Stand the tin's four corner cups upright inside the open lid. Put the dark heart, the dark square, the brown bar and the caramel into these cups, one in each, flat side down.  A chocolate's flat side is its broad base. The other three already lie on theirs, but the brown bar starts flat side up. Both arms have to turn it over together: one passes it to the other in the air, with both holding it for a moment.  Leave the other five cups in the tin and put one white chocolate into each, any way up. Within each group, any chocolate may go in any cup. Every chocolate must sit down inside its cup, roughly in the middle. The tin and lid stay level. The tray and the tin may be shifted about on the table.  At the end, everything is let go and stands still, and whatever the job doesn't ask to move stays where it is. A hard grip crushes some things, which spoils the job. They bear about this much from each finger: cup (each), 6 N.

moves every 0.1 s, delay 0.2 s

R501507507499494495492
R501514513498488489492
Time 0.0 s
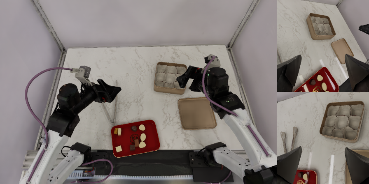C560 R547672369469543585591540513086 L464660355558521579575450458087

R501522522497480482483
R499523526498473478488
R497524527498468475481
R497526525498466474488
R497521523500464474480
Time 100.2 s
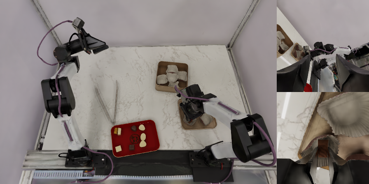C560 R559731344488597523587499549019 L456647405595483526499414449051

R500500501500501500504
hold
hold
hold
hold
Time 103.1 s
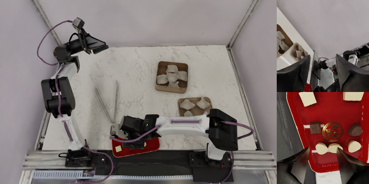C560 R486721310461592503498496600055 L456647405595483526499414449051

R481498493500495504500
R487496495500496504500
R489496495500496503500
R490497495500496503500
R490497495500496502500
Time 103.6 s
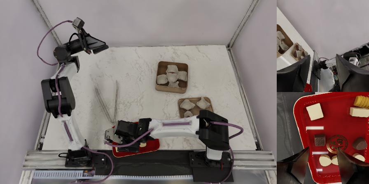C560 R482723308460592502496496600055 L456647405595483526499414449051

R492498495500497502500
R494499495
R498501497
hold
hold
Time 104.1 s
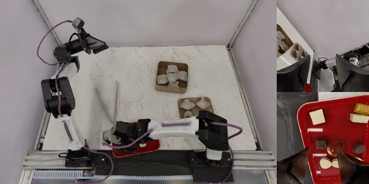C560 R479722307458591502493495600055 L456647405595483526499414449051

hold
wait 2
R500507501499500498494
R500514501499500496494
R500514501499500496488
R502515501499500495492
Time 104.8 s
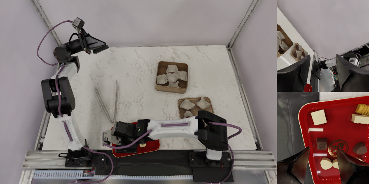C560 R479723307459591500493496600050 L456647405595483526499414449051

R503511501499500496495
R503510501499500496500
R503508501500500497500
R504508501500500497500
R504508501500500497500
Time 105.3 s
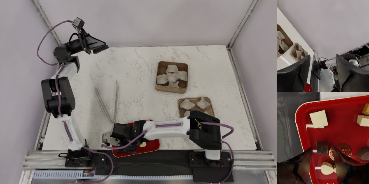C560 R479728307463593499492498600043 L456647405595483526499414449051

R505509501500500497500
R505510501500500496500
R505509501500500497500
R504506501
R503503501
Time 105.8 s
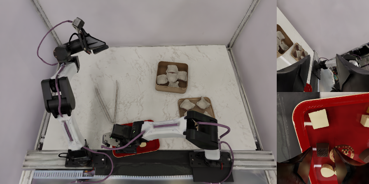C560 R480731307466594499492498600043 L456647405595483526499414449051

R503502501500501499494
R503502501500501499494
R503502501500501499488
R503502501500501498488
R503502501500501498488
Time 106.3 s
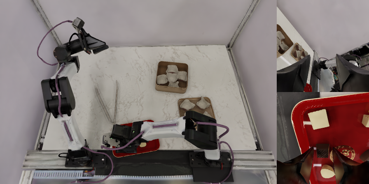C560 R480731307466594499492498600032 L456647405595483526499414449051

R503502501500501499488
R503501501500501499488
R503501501500500499488
R503501501500500499494
R503501501500500499494
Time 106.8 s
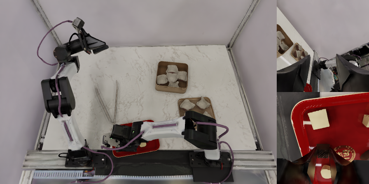C560 R480732307467594499492499600024 L456647405595483526499414449051

R503501501500500499494
R503501501500500499504
R502501501
R502501500
R502501500
R502501500
R502501500
R502501500
R502501500
R502500500
R502501499
R502501499
R499485500501500504500
R496469501502500508500
R503449507503503513500
R507430512504506519500
R529436522503513517500
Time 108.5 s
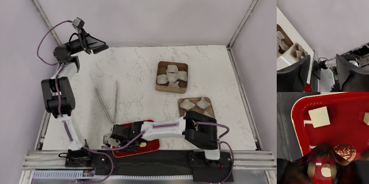C560 R482727307465594499492498600024 L456647405595483526499414449051

R548452530502519512500
R565475533499523504500
R571489531498524500500
R569493529498523499500
R566493527498523500500
